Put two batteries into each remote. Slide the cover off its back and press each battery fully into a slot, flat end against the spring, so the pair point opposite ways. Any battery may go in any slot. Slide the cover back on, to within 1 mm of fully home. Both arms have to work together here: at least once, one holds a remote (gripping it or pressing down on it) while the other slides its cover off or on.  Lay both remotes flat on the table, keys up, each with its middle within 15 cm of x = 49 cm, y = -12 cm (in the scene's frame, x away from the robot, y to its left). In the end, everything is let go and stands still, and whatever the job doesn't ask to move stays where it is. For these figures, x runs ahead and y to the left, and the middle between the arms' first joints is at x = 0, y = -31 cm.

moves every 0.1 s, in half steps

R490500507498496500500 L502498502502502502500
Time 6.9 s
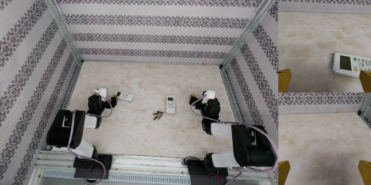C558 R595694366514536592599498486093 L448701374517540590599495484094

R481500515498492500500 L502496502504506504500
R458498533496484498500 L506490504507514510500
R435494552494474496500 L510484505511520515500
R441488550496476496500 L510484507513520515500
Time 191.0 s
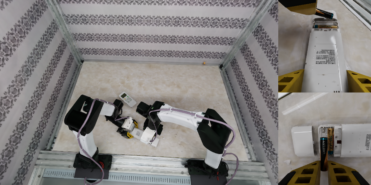C558 R516711309495598482411504545009 L493718314576554463456500410053

R500498504 L494506504
R498498504 L494506504
R498498504 L494506504
R498498504 L494506504
R498498504 L494506504
R498498504 L494506504
R500498504 L494506504
R498502502 L494506504
R498506502 L494506504
R498512500 L494506504
R498518498 L494506504
R496520498 L494506504
R490522499 L494506504
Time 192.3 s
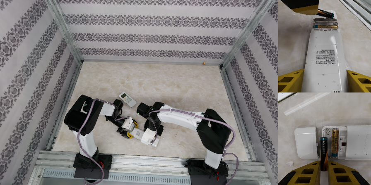C558 R517712308496598481411505545009 L493718314576554463456500410053

R486524501 L494506504
R486522501 L494506504
R488520503 L494506504
R488516505 L494506504
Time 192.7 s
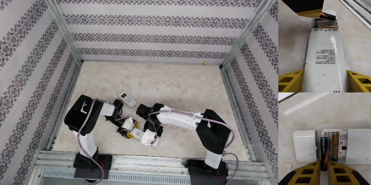C558 R517713308496598482410504544009 L493718314576554463456500410053

R490516505 L494506504
R490516505 L494506504
R490514505 L494506504
R492512504 L494506504
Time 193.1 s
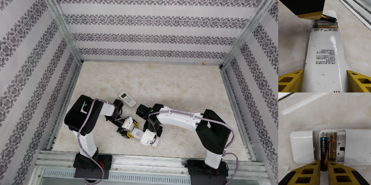C558 R516713308495598483410503544009 L493718314576554463456500410053

R496512504 L494506504
R500510502 L494506504
R502508500 L494506504
L494506504
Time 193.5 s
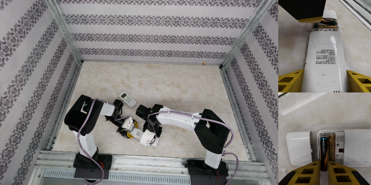C558 R515715308494598483411503545009 L493718314576554463456500410053

L494506504
L494506504
L494506504
L494506504
R500500502500498498514 L494506504
R500500502500498498513 L494506504
R500498502500498498511 L494506504
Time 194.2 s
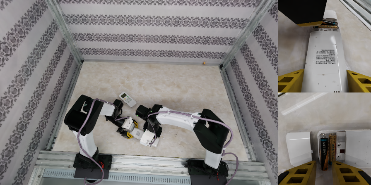C558 R516716308495598482411504545020 L493718314576554463456500410053

R498494502 L494506504
R498494502 L494506504
R498494502 L494506504
R498488500 L494506504
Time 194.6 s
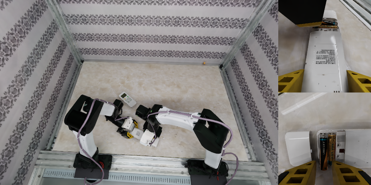C558 R515715308495598483411504545021 L493718314576554463456500410053

R500484500498500502500 L494506504
R504482502486498507500 L494506504
R510480503475498512500 L494506504
R510482503469498516500 L494506504
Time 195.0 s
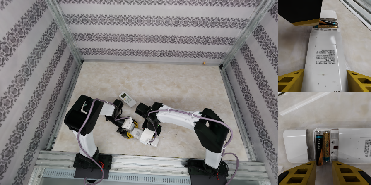C558 R514714309493598481410502544021 L493718314576554463456500410053

R512488501465498514500 L494506504
R511494489471496510500 L494506504
R507494482478496507500 L494506504
R507492480484498505500 L494506504
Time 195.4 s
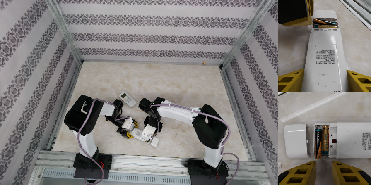C558 R515713311487595472410501543021 L493718314576554463456500410053

R507492484486500503500 L494506504
R509492485488500501500 L494506504
R509492487488500501500 L494506504
R507494490490502501500 L494506504
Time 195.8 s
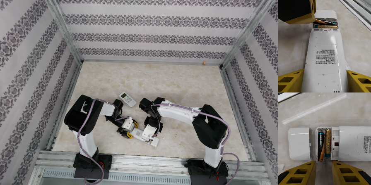C558 R515712310487594468410502543021 L493718314576554463456500410053

R504496494494502500500 L494506504
R502496498 L494506504
L494506504
L494506504
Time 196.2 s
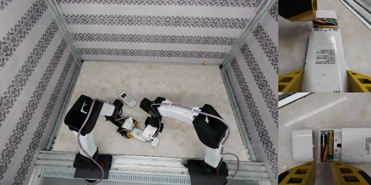C558 R516712309487593466410503543021 L493718314576554463456500410053

L494506504
L494506504
L494506504
R498500502502500500486 L494506504
R498500502500500500486 L494506504
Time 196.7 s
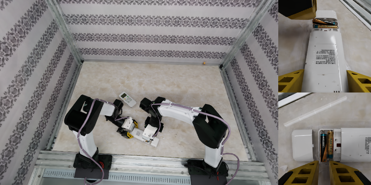C558 R516712309487593466410503543009 L493718314576554463456500410053

R500500502500500500494 L494506504
L494506504
L494506504
L494506504
R502506498 L494506504
R502508498 L494506504
R502512498 L494506504
R502516498500500498500 L494506504
R500520494 L494506504
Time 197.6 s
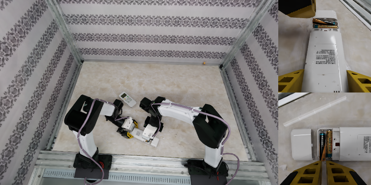C558 R516712310486593466410503544005 L493718314576554463456500410053

R499522492 L494506504
R497522488 L494506504
R497524486 L494506504
R495524486 L494506504
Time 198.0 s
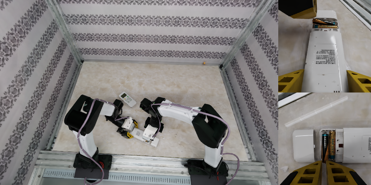C558 R516713309488593465410504544005 L493718314576554463456500410053

R489522485 L494506504
R485520483 L494506504
R483518483 L494506504
R485518483 L494506504
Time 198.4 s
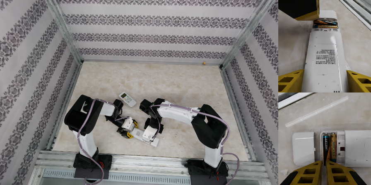C558 R516714308488593465410504544005 L493718314576554463456500410053

R485518481 L494506504
R487520481 L494506504
R487520483 L494506504
R491520489502500502495 L494506504
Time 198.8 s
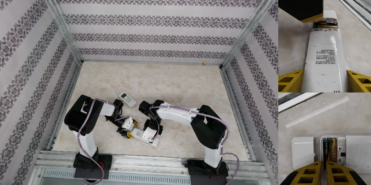C558 R515715306488593465410504544002 L493718314576554463456500410053

R494522492502502502495 L494506504
R495520490 L494506504
R495520490 L494506504
R496518492 L494506504
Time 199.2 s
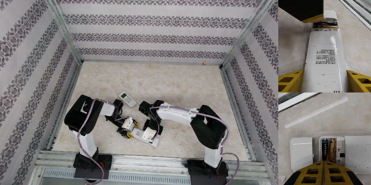C558 R515715306487593465410504544000 L493718314576554463456500410053

R496518492 L494506504
R496518492 L494506504
R496514492 L494506504
R496514494 L494506504
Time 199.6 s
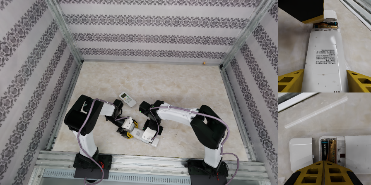C558 R515715306487593465411504545000 L493718314576554463456500410053

R496514492 L494506504
R496514494 L494506504
R496514494 L494506504
R496514494 L494506504
R496514492 L494506504
R496514492 L494506504
R496514494 L494506504
R496514494 L494506504
R498502496 L494506504
R498488500 L494506504
R498484500 L494506504
R498478500 L494506504
R500468498504502500514 L494506504
R500456498506506498507 L494506504
R500450496508516498514 L494506504
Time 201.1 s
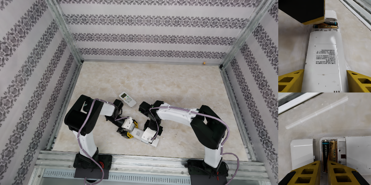C558 R515715305487593465412505547009 L493718314576554463456500410053

R502444498512528497508 L494506504
R506446500516540495524 L494506504
R512460495516548493518 L494506504
R512472497516554495526 L494506504
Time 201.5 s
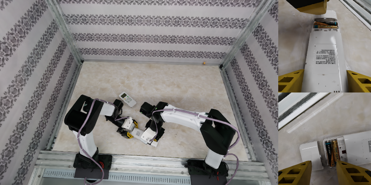C558 R516710304485594470419506559033 L493718314576554463456500410053

R504476504518558497518 L494506504
R499476512520560503523 L494506504
R493474516522560507515 L494506504
R493476516521562509514 L494506504
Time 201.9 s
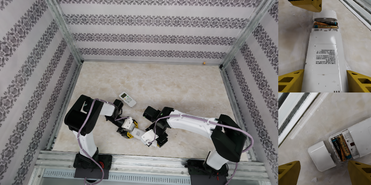C558 R519709301483596478438507578064 L493718314576554463456500410053

R491476519521562511507 L494506504
R489480519519562513500 L494506504
R489482519519562515500 L494506504
R487482521517562519500 L494506504
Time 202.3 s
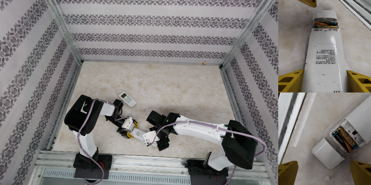C558 R521710299480597487463505593070 L493718314576554463456500410053

R485482523517562521500 L494506504
R484480525517562523500 L494506504
R483480523518562525500 L494506504
R484480525516562529500 L494506504
